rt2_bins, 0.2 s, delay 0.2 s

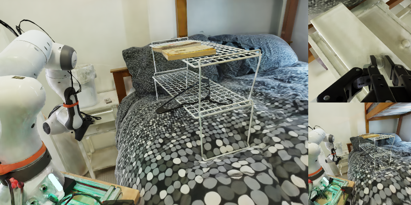R 595 339 -125, 90 -2 -44, -37 51 -78, 19. Camera -229 -558 490, 82 39 -43, 37 -92 -12

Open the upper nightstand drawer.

0 112 117 128 128 128 128 255
